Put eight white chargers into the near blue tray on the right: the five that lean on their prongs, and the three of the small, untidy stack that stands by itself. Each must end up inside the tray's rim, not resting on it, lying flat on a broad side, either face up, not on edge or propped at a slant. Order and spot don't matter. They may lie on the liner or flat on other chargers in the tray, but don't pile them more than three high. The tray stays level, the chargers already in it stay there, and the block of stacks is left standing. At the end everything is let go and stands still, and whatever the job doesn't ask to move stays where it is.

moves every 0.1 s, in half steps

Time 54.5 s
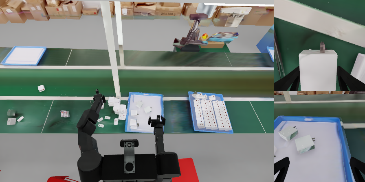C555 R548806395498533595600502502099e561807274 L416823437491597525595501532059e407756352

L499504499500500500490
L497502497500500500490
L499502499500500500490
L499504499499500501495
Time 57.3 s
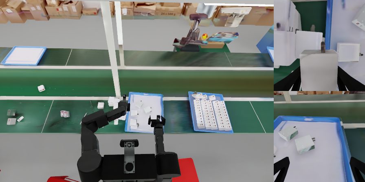C555 R548806395498533595600502502099e561807274 L480805411501595531600500496055e418752358

L567520503506506500500
L558534500504504501500
L552548495501504501500
L544546498
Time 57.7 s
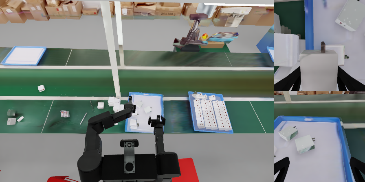C555 R548806395498533595600502502099e561807274 L491812410503594533600499493055e428757359

L530528504
L520524508
L514522508
L511526503
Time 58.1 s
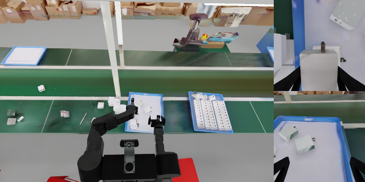C555 R548806395498533595600502502099e561807274 L495818410503594533600500493055e433760358

L513520504
L510512507
L509506508
L510506507
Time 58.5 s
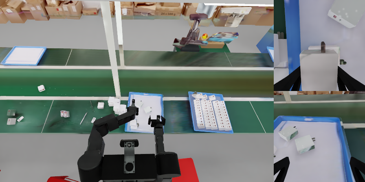C555 R548806395498533595600502502099e561807274 L497821410502595533600500493055e435762357

L510508507
L510512504
L506514500
L503512497499502501528
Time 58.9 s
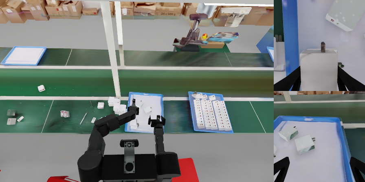C555 R548806395498533595600502502099e561807274 L498822411503594534600500493060e436763357

L503512497499502501528
L501506499501500501518
L502498504
L503496503
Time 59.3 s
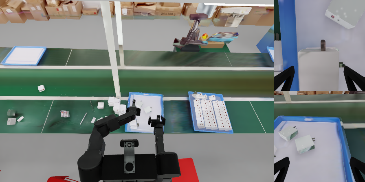C555 R548806395498533595600502502099e561807274 L498823410503594533600500492082e437764356

L504496504
L502496504
L499496504
L499496504
L499496504
L499496504
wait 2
L499488499
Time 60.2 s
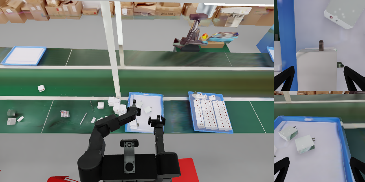C555 R548806395498533595600502502099e561807274 L499823410503594534600500492082e437764356

L497474497
L486444500511500497500
L479414508521502495500
L441406515527500492500
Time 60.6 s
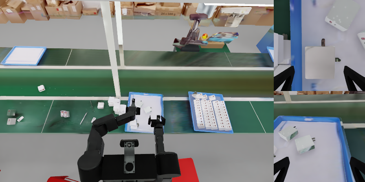C555 R548806395498533595600502502099e561807274 L498816410504592538600499493082e433762357

L418408522530500492500
L415434516523498494500
L425448517521498495500
L437458514520500494500e433506472
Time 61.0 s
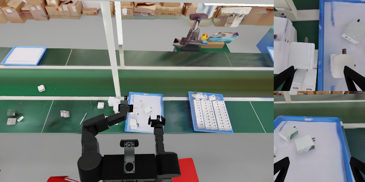C555 R548806395498533595600502502099e561807274 L481802414505583556600497494082e416759354

L453474505510500496500e451508476
L445492500507496496500
L438498501511498497500
L419500500510498498500
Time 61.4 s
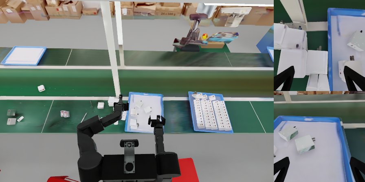C555 R548806395498533595600502502099e561807274 L473798416507578562600495494082e408760350

L436498503506496500500
L443498501507498498500
L442504503510500498500
L421512499507496498500
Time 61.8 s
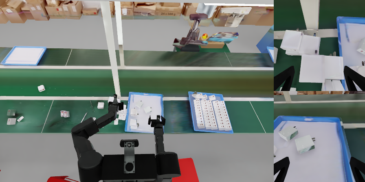C555 R548806395498533595600502502099e561807274 L462796419508572569600495494082e399761344

L432512499503494500500
L438516501504496501500
L436520506507500501500
L418530502504496501500e459518450
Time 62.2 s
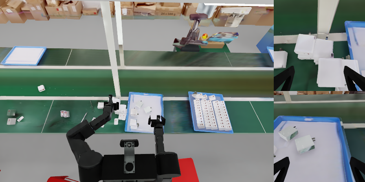C555 R548806395498533595600502502099e561807274 L450797421508567574600496493082e391762337

L422528500501492501500e469514460
L432530504503492503500
L439530508506498503500
L418544507503494503500
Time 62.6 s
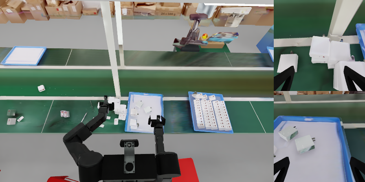C555 R548806395498533595600502502099e561807274 L439801424506562578600497494082e387764331

L426542499499492504500
L435544501500492503500
L444544507504498501500
L432556504502496504500
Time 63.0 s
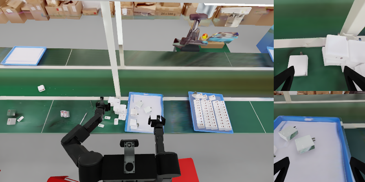C555 R548806395498533595600502502099e561807274 L430807426505558581600499495082e384765328

L432550499499492504500
L446544501496494502500
L462536502
L462534502e501512490
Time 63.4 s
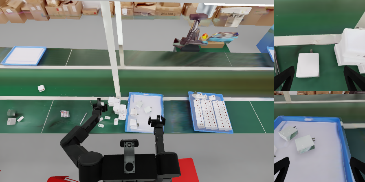C555 R548806395498533595600502502099e561807274 L422814428503558581600500496082e383766326

L467532499e503514489
L473530496
L487526496
L493522499
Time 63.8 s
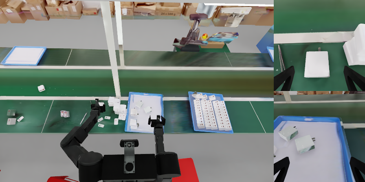C555 R548806395498533595600502502099e561807274 L417817428501559581600501498082e383767325

L493522499
L491522497
L491520497
L496516496
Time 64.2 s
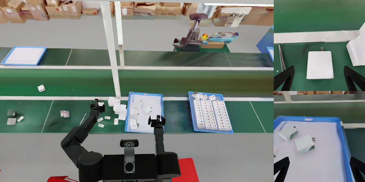C555 R548806395498533595600502502099e561807274 L416819429501559581600502497082e383767325

L500512494
L503510494
L503510494
L501508496
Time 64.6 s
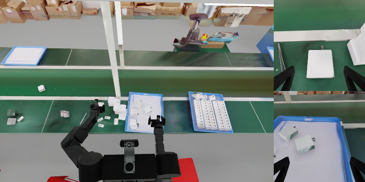C555 R548806395498533595600502502099e561807274 L416821429501559581600501498082e384767325

L501504499
hold
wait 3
L502516507
L502528516
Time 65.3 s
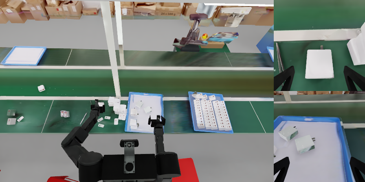C555 R548806395498533595600502502099e561807274 L416823429502559581600500497082e385768325

L500534517
L498524517
L495514517
L495510514
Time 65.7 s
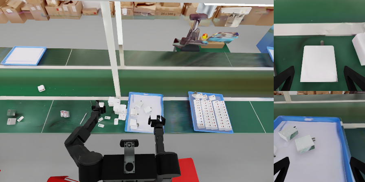C555 R548806395498533595600502502099e561807274 L416829431502560580600499498082e388770327

L499502516
L499498518
L500492517
L499490518504500501480
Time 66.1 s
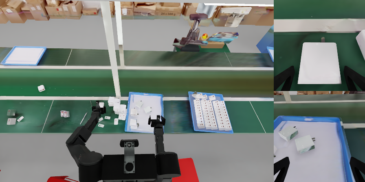C555 R548806395498533595600502502099e561807274 L416833431501561580600499499077e390771328

L500490520506500503480
L502490518503500503490
L503486514
L502484513
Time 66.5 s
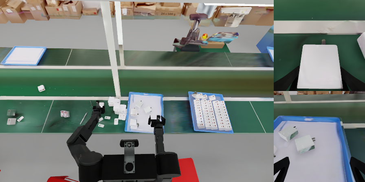C555 R548806395498533595600502502099e561807274 L416833432501559580600499500061e391772329

L502484513
L502484513
L502484513
L500486511
L500492506
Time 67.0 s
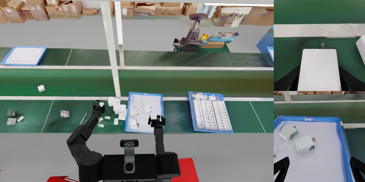C555 R548806395498533595600502502099e561807274 L416832434501559581600500499061e391771329

L500496503
hold
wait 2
L500498500500500500495
L500498500500500500495
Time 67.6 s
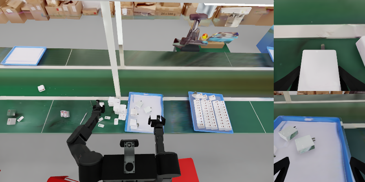C555 R548806395498533595600502502099e561807274 L416831434501559581600500499058e391771330

L500498500500500500495
L500498500501500499495
L500500500500500500495
L499500499500500500495
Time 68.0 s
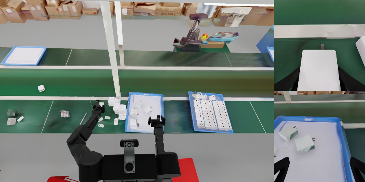C555 R548806395498533595600502502099e561807274 L416831434501559581600500499055e391771330

L500486497501500499507
L500476494
L514440491
L511412486
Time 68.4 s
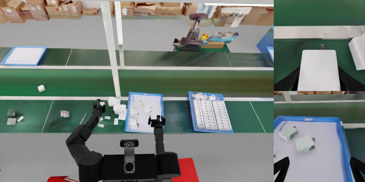C555 R548806395498533595600502502099e561807274 L418826432501561579600500499055e389769329

L525388491
L545378496506504500500
L571374504506512500500
L581382505503518500500e499476521
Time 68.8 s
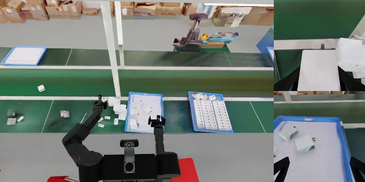C555 R548806395498533595600502502099e561807274 L427805431502562578600501496055e386764330

L584408503497526503500e505476527
L595434499492532500500
L593454504493530502500
L592472505497526500500
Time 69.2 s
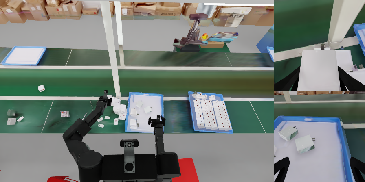C555 R548806395498533595600502502099e561807274 L440794432513566574598503480055e387759335

L588496498492524500500
L554504496493514502500
L547502506497512500500
L554512505494514500500
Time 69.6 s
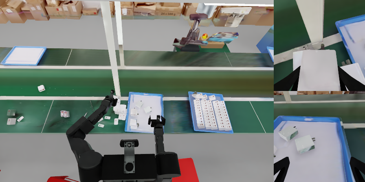C555 R548806395498533595600502502099e561807274 L455794431523570568594503465055e392759341

L571518507493516502500
L558512503494512500500
L550514503494510500500e534512516
L551520507494510500500e540514516
